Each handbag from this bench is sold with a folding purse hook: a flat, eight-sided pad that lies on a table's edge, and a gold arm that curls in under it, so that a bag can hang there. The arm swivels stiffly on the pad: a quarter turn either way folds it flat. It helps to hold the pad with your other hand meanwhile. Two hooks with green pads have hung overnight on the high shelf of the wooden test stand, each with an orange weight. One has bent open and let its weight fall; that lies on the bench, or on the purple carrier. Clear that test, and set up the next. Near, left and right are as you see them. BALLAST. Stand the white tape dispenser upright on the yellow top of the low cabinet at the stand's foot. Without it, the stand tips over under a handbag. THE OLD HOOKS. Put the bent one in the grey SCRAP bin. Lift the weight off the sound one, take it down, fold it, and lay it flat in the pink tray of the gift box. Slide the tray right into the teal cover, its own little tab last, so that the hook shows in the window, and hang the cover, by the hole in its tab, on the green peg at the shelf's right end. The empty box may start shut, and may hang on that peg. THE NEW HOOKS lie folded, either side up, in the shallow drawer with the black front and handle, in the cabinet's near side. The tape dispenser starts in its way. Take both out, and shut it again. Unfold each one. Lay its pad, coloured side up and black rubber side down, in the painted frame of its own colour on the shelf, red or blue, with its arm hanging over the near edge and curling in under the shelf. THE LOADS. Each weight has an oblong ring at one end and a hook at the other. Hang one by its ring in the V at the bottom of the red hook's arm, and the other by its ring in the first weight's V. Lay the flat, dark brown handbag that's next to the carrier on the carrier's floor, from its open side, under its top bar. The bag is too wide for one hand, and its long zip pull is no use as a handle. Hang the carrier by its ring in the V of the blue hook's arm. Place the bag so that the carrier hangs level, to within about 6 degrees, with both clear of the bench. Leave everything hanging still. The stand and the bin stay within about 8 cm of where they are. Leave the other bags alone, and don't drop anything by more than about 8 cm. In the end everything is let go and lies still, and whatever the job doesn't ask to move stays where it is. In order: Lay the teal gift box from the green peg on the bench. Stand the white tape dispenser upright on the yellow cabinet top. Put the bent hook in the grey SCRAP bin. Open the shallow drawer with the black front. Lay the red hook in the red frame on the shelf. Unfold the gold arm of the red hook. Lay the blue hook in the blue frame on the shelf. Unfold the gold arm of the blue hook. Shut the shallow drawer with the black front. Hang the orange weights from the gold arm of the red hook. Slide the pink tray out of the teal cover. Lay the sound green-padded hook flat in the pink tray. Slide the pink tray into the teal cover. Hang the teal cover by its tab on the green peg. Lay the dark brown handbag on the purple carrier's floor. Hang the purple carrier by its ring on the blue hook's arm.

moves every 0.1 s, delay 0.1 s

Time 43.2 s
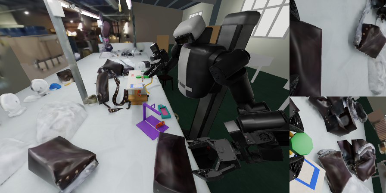C531 R500563425447531421440552561043e556588540 L542615315420557518520498598092e642596370

R474470536472513480490e544491525
R468468545473515482490e543486524
R464469551475516485490e539482523
R463471554477516489490e536480521
R467476553481515493490e532480517
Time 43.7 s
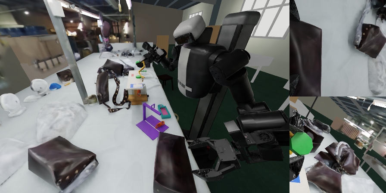C531 R485545444435511425469586540043e573583550 L542615315420557518520498598092e642596370

R472481548485513495490e526481514
R479487538490510496490e518484511
R488494524494506498490e511490507
R495499510498503499490e505496503
R499502502
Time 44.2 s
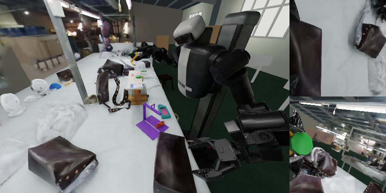C531 R475539460425503434478593529043e581577555 L542615315420557518520498598092e642596370

hold
hold
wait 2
R494504506499502498490e500500500
R478513524498507493490e499500500
R458528550496515486490e498500500
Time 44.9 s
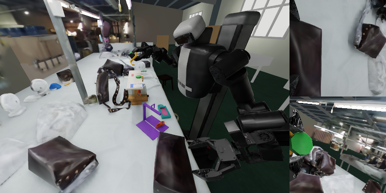C531 R472541464422506437484594529043e581576555 L542615315420557518520498598092e642596370

R444544576494523480490e497499501
R442562597492529474490e497499501
R451580613490533468490e496500501
R468595621488535465490e496500500
R491604622486536463490e496500500
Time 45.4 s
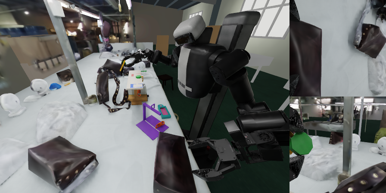C531 R446575514412543480542590508043e580576555 L542615315420557518520498598092e642596370

R516609616484536462490e496500501
R538605602483536462490e496499501
R555596583482535464490e496499501
R563581562481532469490e496500500
R563566544483528473490e498500500
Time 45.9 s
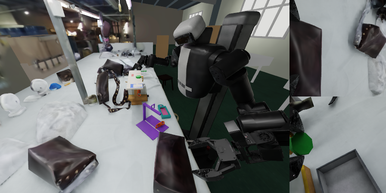C531 R465625562453588503574541447043e578576556 L542615315420557518520498598092e642596370

R556550529485524478490e497500500
R542533516488518485490e498500500
R525518509493510491490e499500500
R510507504497504496490e499500500
R502501502
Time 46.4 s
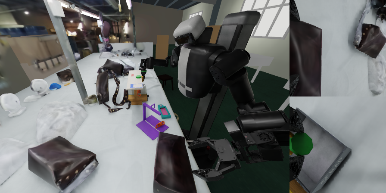C531 R484641571477597497563512423043e578576555 L542615315420557518520498598092e642596370

R500500500
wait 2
R500506501
R500512500
R500516499
R500517499
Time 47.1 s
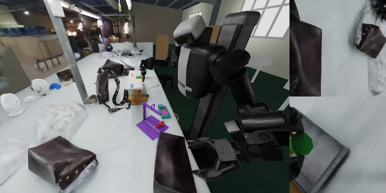C531 R483644571477597497563512423043e577577555 L542615315420557518520498598092e642596370

R500512499e501499500
R501512499e502500500
R502513501
R502516500
R501516499
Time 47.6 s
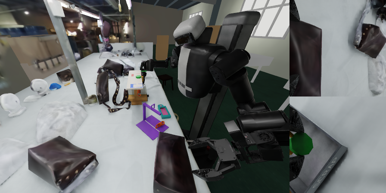C531 R483651571477597497563512423043e577579554 L542615315420557518520498598092e642596370

R500511499
R501509499
R500507500
R500506499500500500516
R500503499500500500516
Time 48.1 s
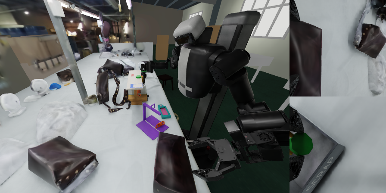C531 R483655571477597497563513423043e577580553 L542615315420557518520498598092e642596370

R501501499500500500514
R501501500500500500506
hold
hold
hold
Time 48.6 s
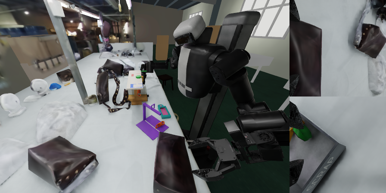C531 R483655571477597497563512423057e577580553 L542615315420557518520498598092e642596370

hold
R500494500
R500488500
R499484500
R499483501
